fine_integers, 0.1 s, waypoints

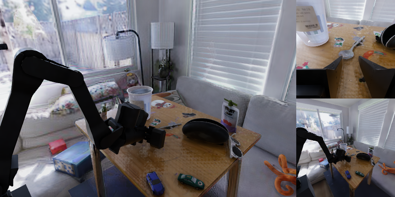R 478 -20 26, 90 22 -37, 24 -97 0, 34. Camera 52 -456 404, 64 67 -37, 71 -70 -3
47750,-2041,2593,-24810,-3001,-16807,3387

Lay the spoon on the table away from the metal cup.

47733,-2042,2609,-24864,-2955,-16787,3384
